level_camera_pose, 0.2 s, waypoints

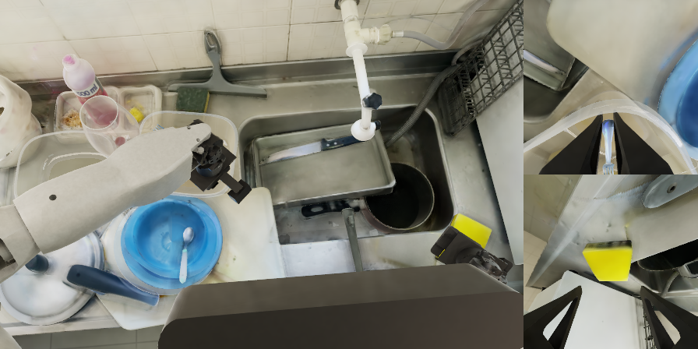R 433 930 131, 34 86 37, -80 6 60, 89. L -112 970 304, 0 100 0, -66 0 -75, 16. Camera 1012, 0 95 30, 100 0 0
R608732283534586537420506560089 L472743326500600500434500425016

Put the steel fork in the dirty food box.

L472745326500600500434500425027
